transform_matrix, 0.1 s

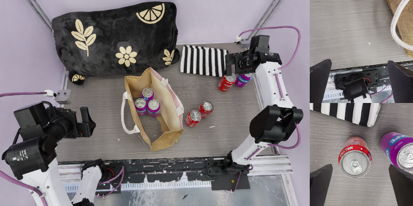R 447 -376 157, 51 1 -86, 9 -100 4, 85. L 170 307 298, 62 -15 -77, -9 -99 12, 85. Camera -1 36 910, 37 0 -93, -4 -100 -2
right matrix: 0.855 0.089 0.511 0.447 0.095 -0.995 0.014 -0.376 0.509 0.036 -0.860 0.157; gripper: 0.085
left matrix: 0.778 -0.093 0.621 0.170 0.001 -0.989 -0.150 0.307 0.628 0.117 -0.770 0.298; gripper: 0.085

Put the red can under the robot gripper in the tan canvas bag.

right matrix: 0.874 0.118 0.471 0.438 0.104 -0.993 0.057 -0.368 0.475 -0.001 -0.880 0.150; gripper: 0.086
left matrix: 0.778 -0.093 0.622 0.171 0.001 -0.989 -0.149 0.307 0.629 0.116 -0.769 0.298; gripper: 0.086
